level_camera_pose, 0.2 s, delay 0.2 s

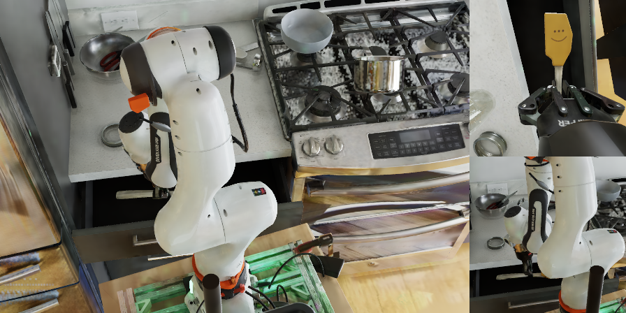R -196 1396 979, 17 98 9, -4 10 -99, 24. Camera 1381, 0 78 62, 100 0 0
R451849495517598509496510401024

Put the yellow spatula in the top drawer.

R452865497518598510495512401000
